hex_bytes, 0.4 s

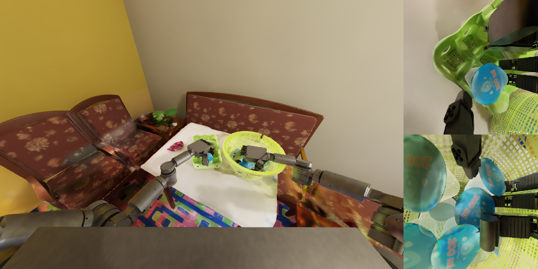R 255 583 402, -17 97 -17, 62 -3 -78, 39, tips -59 -68 135, -75 -127 142, -41 -123 129, -6 -90 64. L 38 594 479, 19 96 -20, 31 13 94, 70, tips -58 73 135, -70 148 128, -51 179 130, -11 105 32. Base. Camera 664, 0 63 78, 100 -1 0

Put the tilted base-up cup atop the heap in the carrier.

7EE7FA80D8058037F6A8080082581B80980F7FA7E77C782580080080081380A7FC7F87FE7FB6E6800800800800800800800800800800800800800800800
